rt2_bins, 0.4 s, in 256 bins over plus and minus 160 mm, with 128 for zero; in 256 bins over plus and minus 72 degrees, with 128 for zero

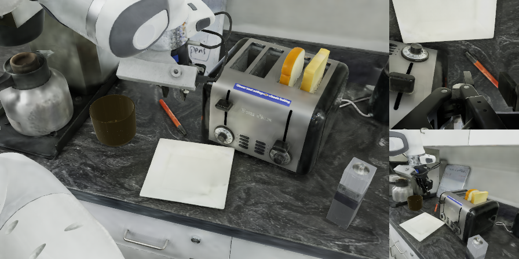R 433 -26 185, 27 2 -96, -2 100 1, 35. Camera -210 -244 700, 71 19 -68, 26 -96 0

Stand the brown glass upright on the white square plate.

0 135 201 106 131 138 134 155
